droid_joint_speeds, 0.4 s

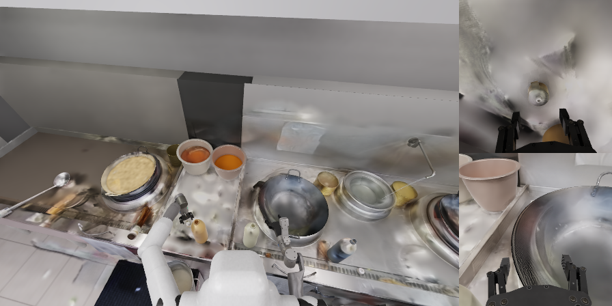R joints -21 10 2 -120 8 25 7, 468 -221 242, 95 16 -26, 17 -99 1, 72. L joints -64 36 77 -46 -148 47 65, 509 340 74, 0 0 -100, 50 -87 0, 55. Camera -52 33 1324, 70 2 -71, 3 -100 0

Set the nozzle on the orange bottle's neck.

[0.00, 0.00, 0.00, 0.00, 0.00, 0.00, 0.00, 0.00, 0.05, -0.10, 0.03, 0.18, 0.14, 0.03, -0.19, 0.25]
